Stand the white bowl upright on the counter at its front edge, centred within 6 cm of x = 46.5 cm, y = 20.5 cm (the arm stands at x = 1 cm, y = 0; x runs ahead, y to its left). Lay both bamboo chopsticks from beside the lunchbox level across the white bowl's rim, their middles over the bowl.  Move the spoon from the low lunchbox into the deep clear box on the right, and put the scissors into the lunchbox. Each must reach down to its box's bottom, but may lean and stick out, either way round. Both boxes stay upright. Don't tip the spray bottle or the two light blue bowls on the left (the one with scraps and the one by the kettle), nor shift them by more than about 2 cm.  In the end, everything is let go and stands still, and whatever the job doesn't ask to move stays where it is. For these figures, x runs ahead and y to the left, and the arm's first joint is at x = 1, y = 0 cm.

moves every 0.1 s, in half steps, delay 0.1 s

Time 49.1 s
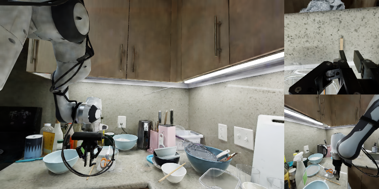C496 R430584420498600497401498488021e434446328

R506504517507496497500
R507504516508496495500
R505504515506496494500
R505504510505496496500
R503504507
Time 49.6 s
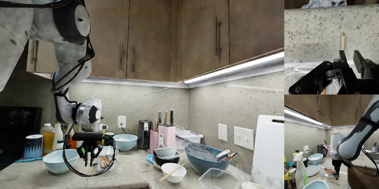C496 R430584422500600499401499486021e434447328

R501502503
hold
hold
hold
R501512498
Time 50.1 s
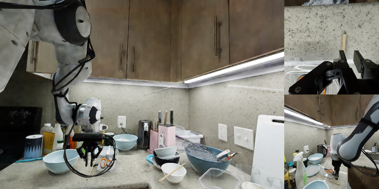C496 R430585422500600500401500486021e434447329

R501528498
R501548498
R499566497
R499566497
R498560496
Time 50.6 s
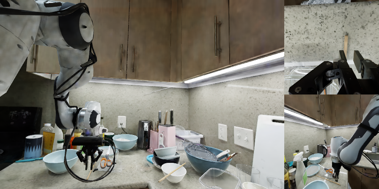C496 R431592422500600500401500486021e435450333

R498542499
R500528500
R501518503
R502512504
R502508504
